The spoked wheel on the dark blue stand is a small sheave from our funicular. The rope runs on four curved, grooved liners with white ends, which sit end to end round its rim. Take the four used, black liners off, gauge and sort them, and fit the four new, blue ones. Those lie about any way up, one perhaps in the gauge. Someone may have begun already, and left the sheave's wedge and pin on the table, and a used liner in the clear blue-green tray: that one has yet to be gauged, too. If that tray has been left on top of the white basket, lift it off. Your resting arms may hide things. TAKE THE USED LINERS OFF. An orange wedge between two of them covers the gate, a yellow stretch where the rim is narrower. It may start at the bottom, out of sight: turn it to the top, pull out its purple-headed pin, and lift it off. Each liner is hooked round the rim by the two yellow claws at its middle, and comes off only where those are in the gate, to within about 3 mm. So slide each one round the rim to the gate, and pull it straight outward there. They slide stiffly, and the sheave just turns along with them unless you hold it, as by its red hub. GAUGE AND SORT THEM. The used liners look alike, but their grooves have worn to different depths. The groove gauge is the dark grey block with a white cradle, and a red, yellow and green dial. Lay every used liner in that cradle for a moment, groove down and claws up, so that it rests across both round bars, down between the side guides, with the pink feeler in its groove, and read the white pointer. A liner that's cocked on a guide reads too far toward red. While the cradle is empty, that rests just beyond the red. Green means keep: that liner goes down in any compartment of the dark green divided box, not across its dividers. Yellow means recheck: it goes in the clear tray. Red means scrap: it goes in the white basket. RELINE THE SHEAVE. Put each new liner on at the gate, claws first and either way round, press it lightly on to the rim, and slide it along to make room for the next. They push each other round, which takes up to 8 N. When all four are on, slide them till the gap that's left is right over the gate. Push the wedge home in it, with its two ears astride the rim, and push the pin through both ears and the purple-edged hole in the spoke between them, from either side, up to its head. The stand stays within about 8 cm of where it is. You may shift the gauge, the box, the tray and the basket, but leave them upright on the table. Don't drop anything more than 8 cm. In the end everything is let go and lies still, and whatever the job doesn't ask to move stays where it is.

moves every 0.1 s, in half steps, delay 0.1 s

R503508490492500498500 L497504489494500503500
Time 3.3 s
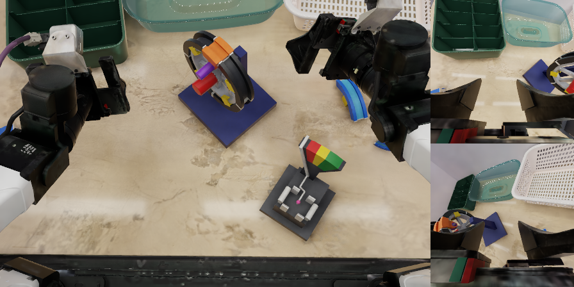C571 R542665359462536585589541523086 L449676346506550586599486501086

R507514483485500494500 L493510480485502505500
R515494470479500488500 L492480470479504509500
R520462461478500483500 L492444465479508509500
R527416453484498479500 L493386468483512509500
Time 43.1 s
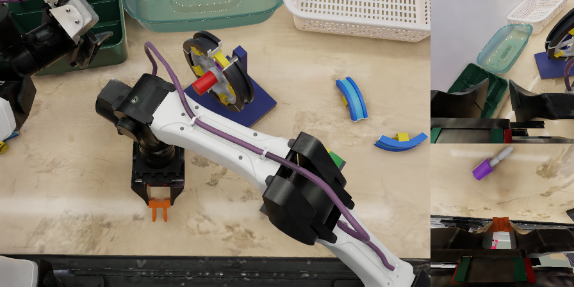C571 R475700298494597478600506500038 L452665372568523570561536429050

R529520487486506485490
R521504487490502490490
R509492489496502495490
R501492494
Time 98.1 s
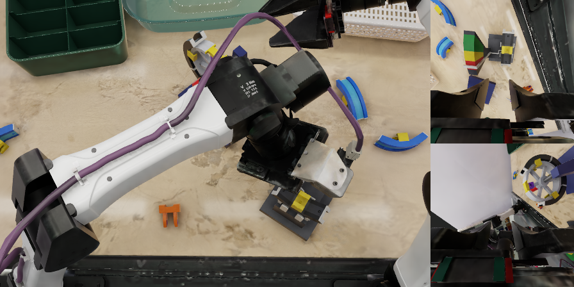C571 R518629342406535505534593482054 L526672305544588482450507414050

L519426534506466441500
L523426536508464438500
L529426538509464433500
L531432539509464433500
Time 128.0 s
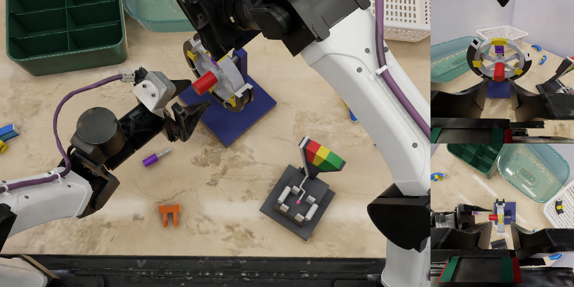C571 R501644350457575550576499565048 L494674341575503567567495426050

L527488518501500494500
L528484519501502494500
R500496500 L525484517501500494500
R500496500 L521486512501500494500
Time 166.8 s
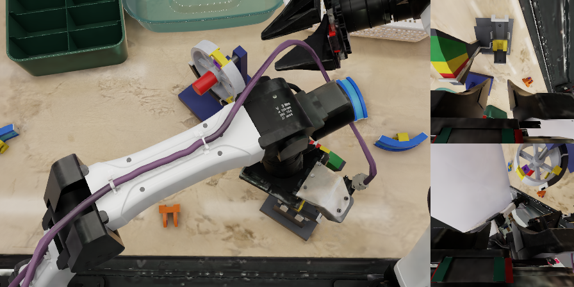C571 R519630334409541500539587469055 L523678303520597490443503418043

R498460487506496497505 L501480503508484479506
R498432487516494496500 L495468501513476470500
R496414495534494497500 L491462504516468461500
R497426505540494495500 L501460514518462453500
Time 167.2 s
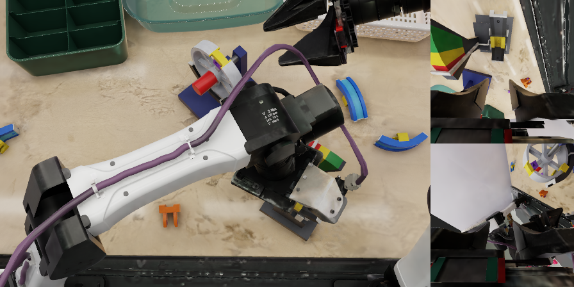C571 R520621333408540503538589476060 L520677302525597493448507415050

R497456510539496493500 L514476524516460449500
R496472514540496491500 L523494532514458448500
R497486501542494487500 L535508536512458447500
R498488487547494483500 L538510538511458444500
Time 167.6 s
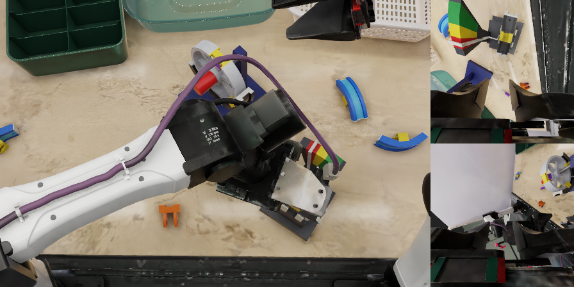C571 R520608332408538512538592500060 L517673303543590506465522409050

R502504460543492478500 L541504537511462444500
R510512434540490475500 L541494537511464442500
R513508429535492476500 L541486533510470450500
R517516427536490477500 L536486530508472449500
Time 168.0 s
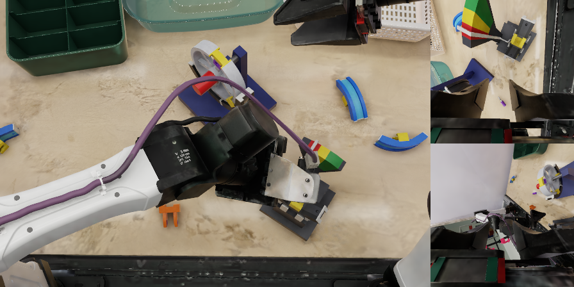C571 R521608326411543516545588517060 L517677306557580517486530406050

R517536431530490476500 L531488530507472448500
R513550450522492478500 L523494525506474453500
R513554461533492480500 L518490524506474450500
R515558470546490480500 L521484524507472444500
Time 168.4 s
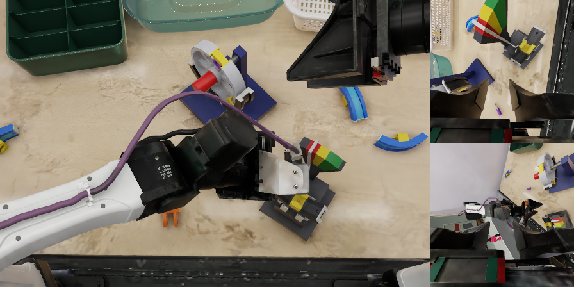C571 R524610313414549518552581528060 L518679309567570526502533406050

R519570472554488478500 L511484520507470437500
R520570473563488479500 L507480520505470431500
R512546495553490484500 L512472519505478443500
R511552504551492483500 L507470516506480446500
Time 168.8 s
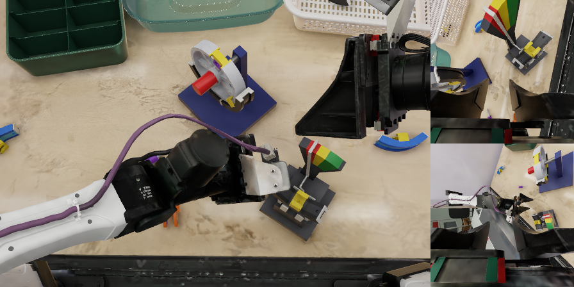C571 R528621302418552523556570544060 L516683309576556534519531407050

R510558510551492483500 L499474509504480449500
R508562514541494485500 L493484505503484458500
R512562507544494484500 L487496499500486468500
R515558511551492483500 L488500500501490475500
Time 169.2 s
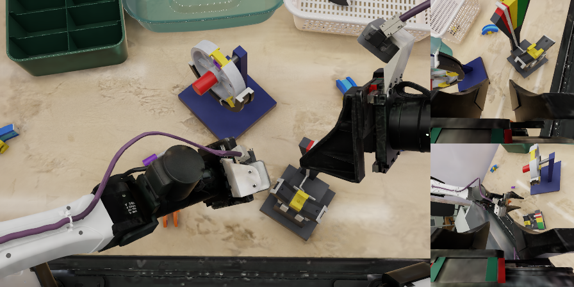C571 R531630298420552529558557558060 L514684309580544540531527409050

R512560511544492484500 L486504496500492479500
R514564512545494482500 L489502498500494484500
R513564517547494483500 L498492503502494485500
R512566519542494483500 L502486504504496486500
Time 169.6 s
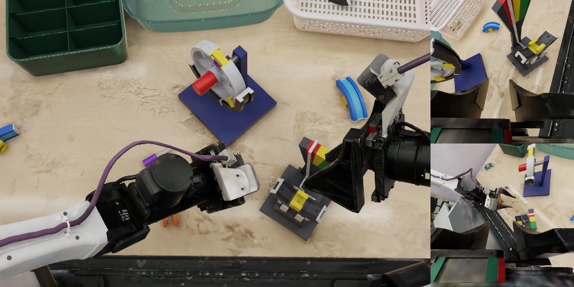C571 R533640295422551535559542569060 L511687308581542542534525409050

R515568518542494483500 L502486504503496488500
R515566522545494482500 L502490501502496489500
R513568521542496483500 L502492501502496489500
R515574522541496482500 L502492501502496489500
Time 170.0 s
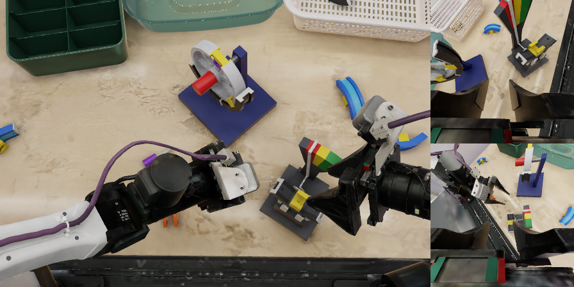C571 R536651292424550541559527576060 L511686308581541542535525410050

R514566524542496483500 L502492501503498490500
R514562524540498484500 L503490502502498492500
R509542524533498487500 L505488503502500492500
R505530524525498489500 L505490503
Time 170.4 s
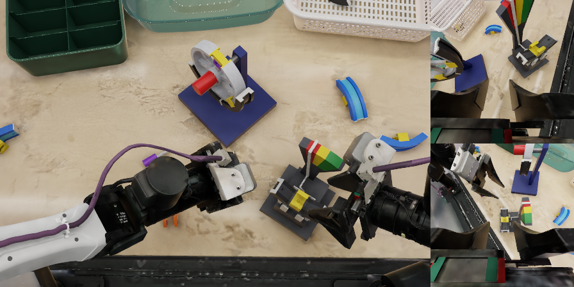C571 R539665291426548547558510581060 L511686309582538544537524410050

R503524523519500490500 L503496499
R502526517514500492500
R502524513513500494500 L499504497
R504518514510500494500 L499506497
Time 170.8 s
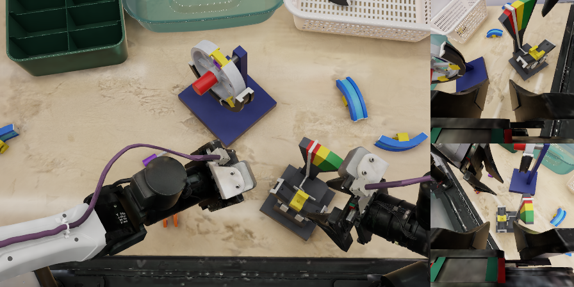C571 R540671291427547550557503582060 L512684309582535544538524411050

R503516515510500494500 L498504499
R501514514508500493500 L498504499
R501510514507500495500 L498504499
R502510513507502495500 L498504499
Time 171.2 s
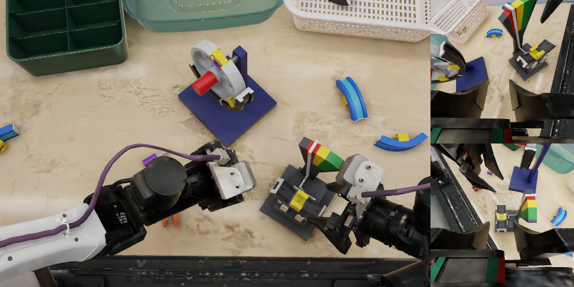C571 R540674291427547550557501582060 L512685309582535544538524411050

R500508512506500497500 L498504499
R500506512506502497500 L498504499
R499502513 L498504499
R498498515 L498504499
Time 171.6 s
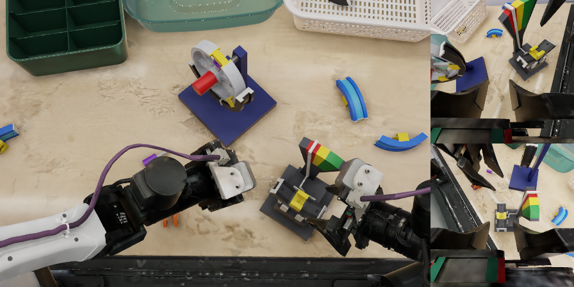C571 R540676290428547550557500582060 L512685309582535544538524411050

R498498515 L498504499
R499498513 L498504499
R499498513 L498504499
R497498512
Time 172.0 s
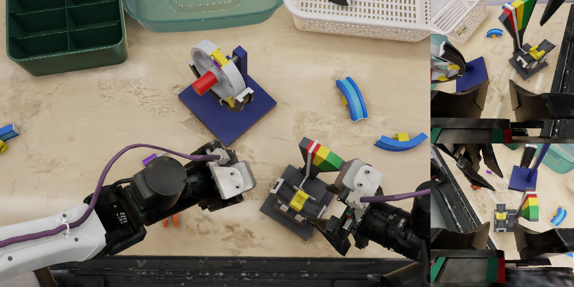C571 R540676291428546551557499582060 L512685309582535544538524411050

R499500509
R499502506
hold
hold
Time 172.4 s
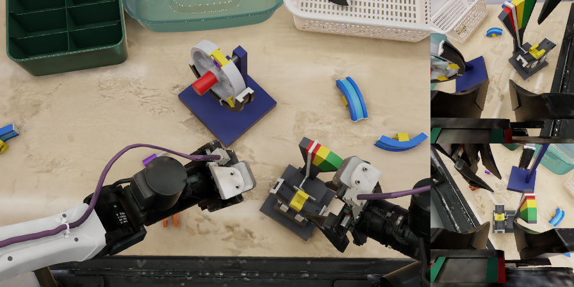C571 R540676292429547552558497582060 L511685309582536544538524411050

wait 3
R504508486494498499500
R508516474488498497500
R509514464491498499500
R512510456495496501500
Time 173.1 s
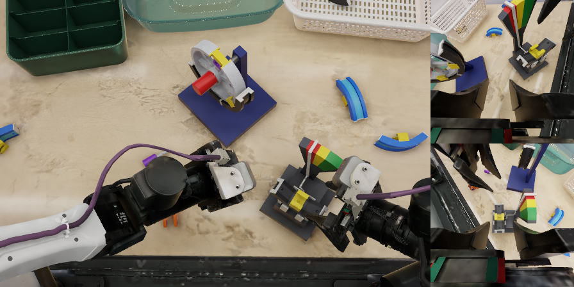C571 R540676292429548552558497582060 L511685309582536544538524411050

R508514470500496504500
R505526484500496504500
R501542498495496501500
R501538510496500502500
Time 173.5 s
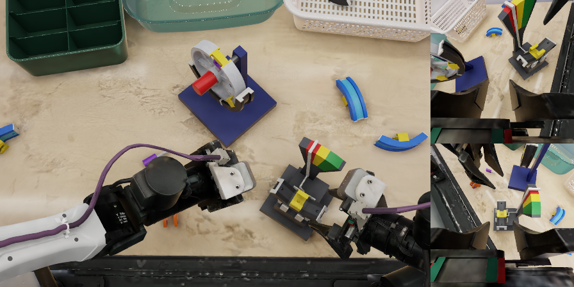C571 R542678289428546552557497582060 L511685309582536544538524410050

R496528511
R493522512500500504500
R492518509
R492514507
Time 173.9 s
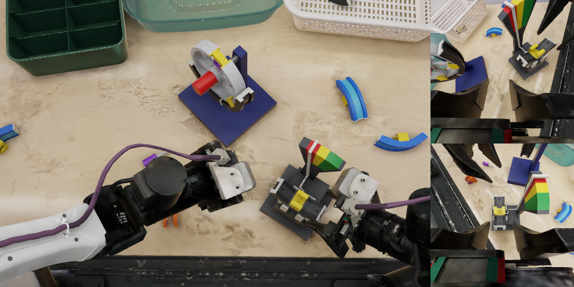C571 R542684290429548552558497581060 L511685309582536544538524410050

R492514502498498503500
R492514498
R493514496496498502500
R493510496
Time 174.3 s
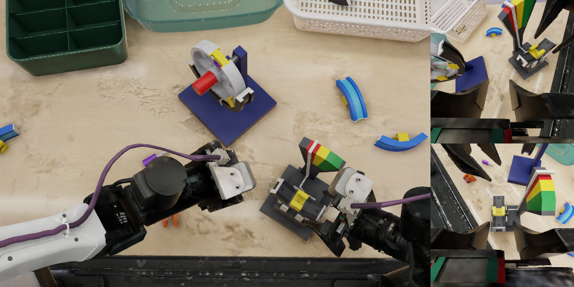C571 R541687291429548551557497582060 L511685309582536544538524410050

R497508498
R498506496496500502500
R499506497
R499504497496502502500
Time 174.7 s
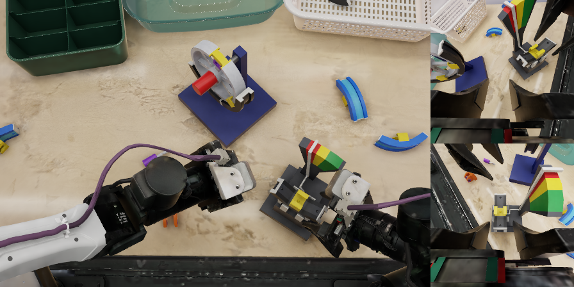C571 R541688291428548550556497583060 L511685309582536544538524410050

hold
hold
hold
R498502499496502502460
R498500499496502502460
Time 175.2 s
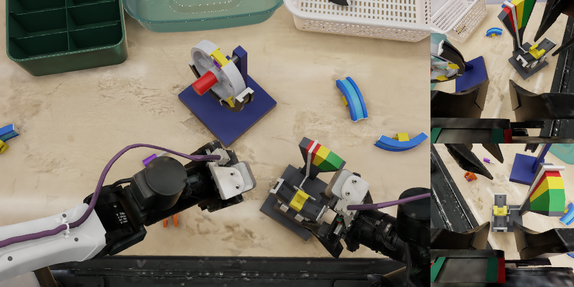C571 R541688291428548550556498583060 L511685309582536544538524410050

R500500500496502502467
R500500500497500501487
R500500500499500502487
R500500500499500502487
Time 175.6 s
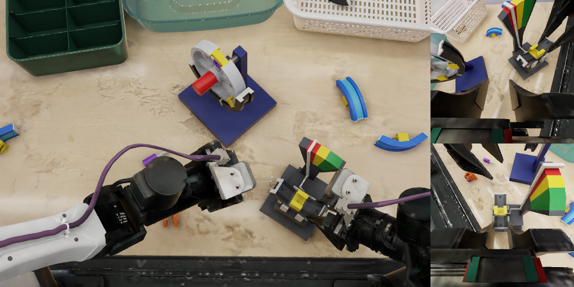C571 R541688290428548550557499582030 L511685309582536544538524410050

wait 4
R500500496 L498492499499500495500
R500498496497498498490 L496484500497500489500
R504488493495502497490 L469470505495494476500
R507478492491506495490 L447456508494490462500
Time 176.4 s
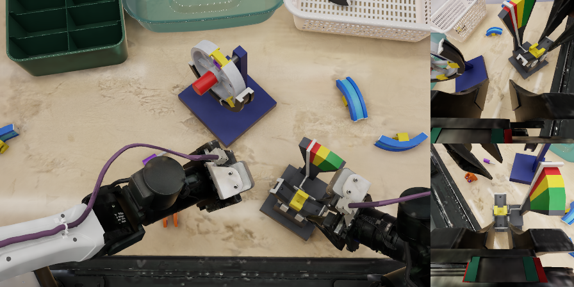C571 R541689290428548550557500582030 L510685309582536544538523410050

R507476492491508495490 L456456509495490465500
R504458493495506497490 L461444519498492460500
R499444490499504497490 L467436529501492459500
R498438492504504498490 L455442534501490459500
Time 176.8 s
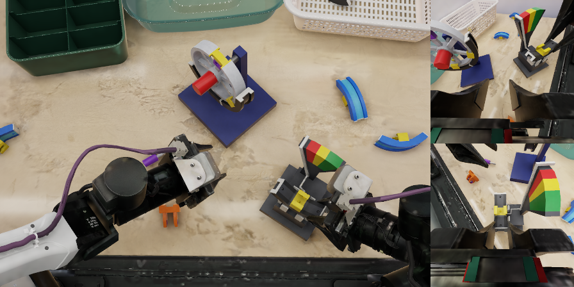C571 R540685290428550549558503582030 L501681312583525549546516413050

R502446492502506497490 L460440546503488458500
R511464493497512494490 L472436553506488457500
R520476493494516490490 L475438564508486458500
R517482494494512490490 L486456545505492468500
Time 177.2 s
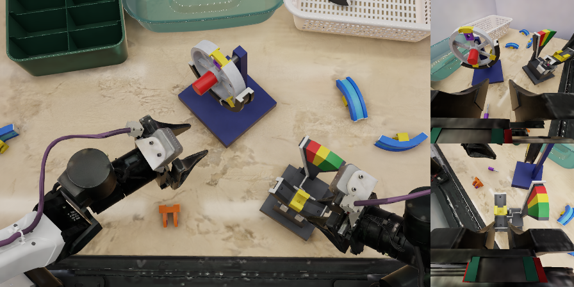C571 R539678288428549549557502582030 L493675320581511558557508418050

R518464492496512491490 L490470550502492476500
R519444488496512491490 L493480560500492479500
R518438485499512490490 L492488565498490483500
R511424493502508492490 L498484555501492487500
